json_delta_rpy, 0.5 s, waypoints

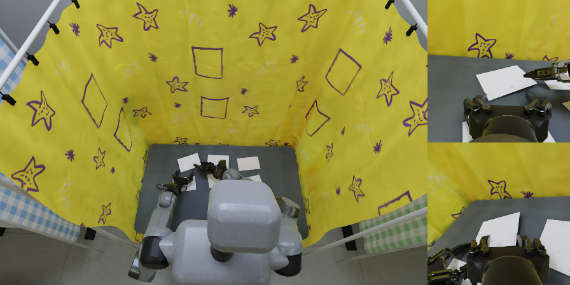R 578 153 33, 50 70 -52, 51 -72 -47, 60. L 532 227 12, 86 -21 -46, -16 -98 15, 89. Camera -106 15 1444, 52 2 -86, 4 -100 -1

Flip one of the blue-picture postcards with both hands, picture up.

{"right": {"position": {"x": 0.1, "y": 3.3, "z": 5.4}, "rotation": {"roll": 0.7, "pitch": -0.2, "yaw": 0.2}}, "left": {"position": {"x": -0.1, "y": -0.1, "z": -1.0}, "rotation": {"roll": 0.1, "pitch": 0.3, "yaw": -0.2}}}
